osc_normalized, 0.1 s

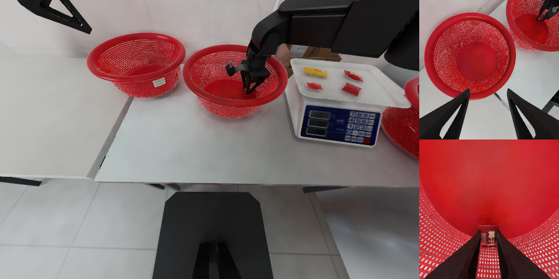R 634 -130 36, -2 1 -100, 97 23 -1, 26. L 593 331 244, 36 -36 -86, -71 -70 0, 66. Base. Camera 221 25 348, 49 0 -87, 1 -100 1

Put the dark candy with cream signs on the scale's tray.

[-0.005, 0.012, 0.142, 0.000, -0.008, -0.011, 1.00, 0.000, 0.000, 0.000, 0.000, 0.000, 0.000, -0.30, 0.000, 0.000, 0.000]
